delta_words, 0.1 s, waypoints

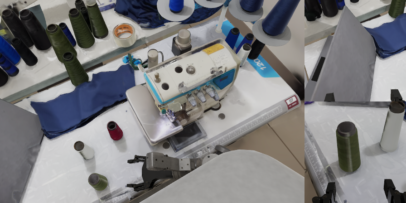R -63 775 106, -91 41 -1, -1 0 100, 64. L -451 571 30, -6 61 79, 100 -2 9, 72. Camera 882, 0 91 41, 100 0 0

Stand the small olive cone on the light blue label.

R left 41 up 1 near 8 ccw 3 tipleft 3 open 1
